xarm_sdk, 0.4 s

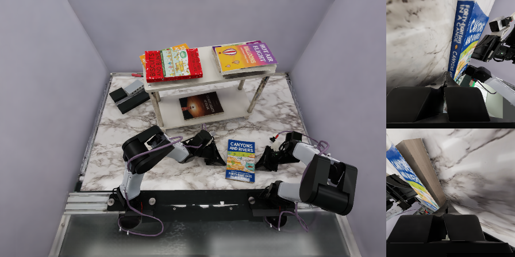R 150 -263 13, 20 52 -83, -32 -77 -55, 0. L 174 -110 10, 4 -83 -56, 5 -56 83, 0. Camera -110 43 851, 49 -1 -87, -1 -100 0
right.set_servo_cartesian([150.4, -263.1, 12.7, -146.4, 0.7, -21.9])
right.set_gripper_position(0)
left.set_servo_cartesian([174.3, -109.7, 9.6, 123.9, 1.1, 3.5])
left.set_gripper_position(0)

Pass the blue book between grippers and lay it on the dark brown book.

right.set_servo_cartesian([153.9, -259.9, 14.0, -145.5, 0.6, -21.4])
left.set_servo_cartesian([169.7, -128.4, 61.6, 109.7, 1.1, 4.1])
left.set_gripper_position(410)
